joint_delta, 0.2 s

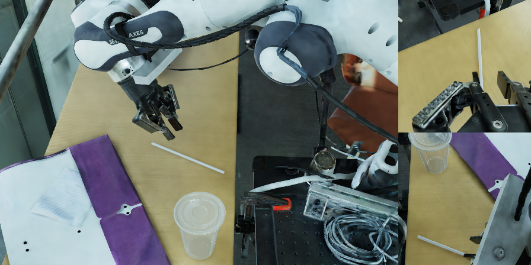R joints -21 64 -8 -56 5 83 -5, 538 -265 76, -56 25 -79, 41 91 0, 28. Camera 403 593 921, 6 -71 -70, -100 -9 0

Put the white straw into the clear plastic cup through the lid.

R503506499479500526504499
